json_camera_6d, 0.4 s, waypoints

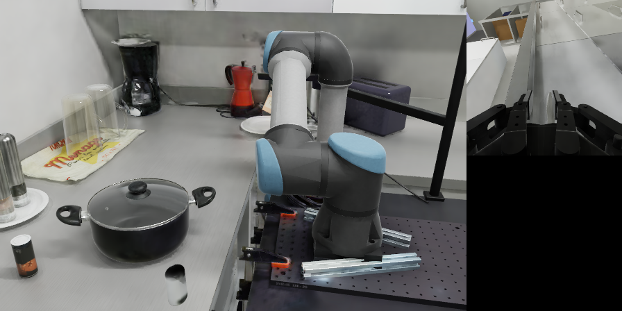R 404 126 1437, 97 -12 22, -1 85 53, 26. Camera 622, 0 -92 -40
{"arm": {"position": [0.404, 0.126, 1.437], "rotation": [0.254, 0.513, -0.820, -0.015, 0.849, 0.527], "gripper": 0.026}}

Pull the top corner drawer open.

{"arm": {"position": [0.398, 0.121, 1.470], "rotation": [0.360, 0.501, -0.787, -0.018, 0.847, 0.531], "gripper": 0.026}}
